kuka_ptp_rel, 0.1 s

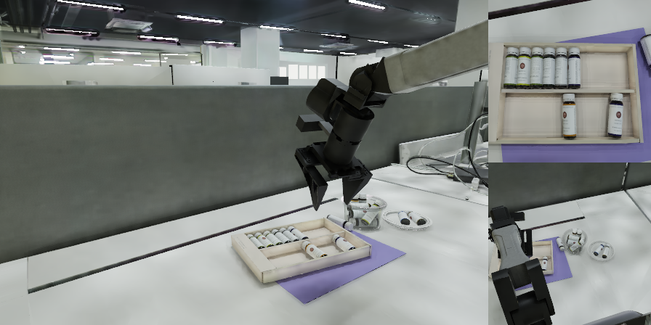R joints 4 130 113 -44 10 15, 521 24 157, 49 -13 -86, -24 -97 1, 74. Camera 138 518 377, 80 -57 -22, -58 -81 -1

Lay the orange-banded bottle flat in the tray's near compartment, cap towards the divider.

PTP_REL {A1 0.01, A2 0.09, A3 0.16, A4 -0.11, A5 0.01, A6 0.01}
GRIP(74.0)
